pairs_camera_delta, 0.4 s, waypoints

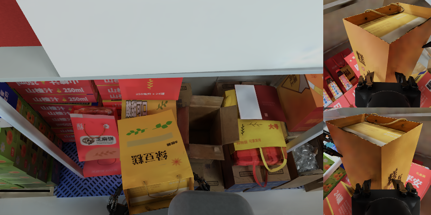R 84 272 1106, -71 -70 2, 65 -67 -37, 58. L -125 306 1084, 41 -89 18, 73 44 51, 59. Camera 1077, 2 -43 -90

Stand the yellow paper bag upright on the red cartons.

R: position x=-4 y=-21 z=-29 rotation rx=-2.2 ry=-4.5 rz=-3.3 grip=-4 | L: position x=+8 y=-22 z=-27 rotation rx=-0.9 ry=+5.1 rz=+2.4 grip=-4
